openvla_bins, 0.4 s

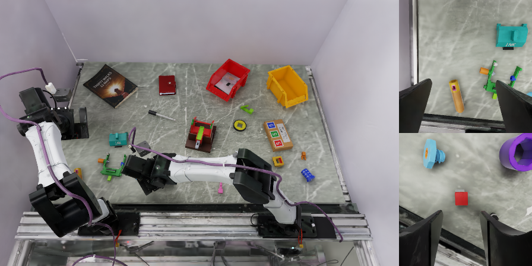R -159 175 948, -30 10 95, 82 -48 31, 53. L -430 3 899, -9 -6 99, 99 -7 8, 90. Camera 953, 3 -52 -85

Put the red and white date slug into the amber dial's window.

126 131 136 128 127 128 148 128 128 128 128 128 128 252
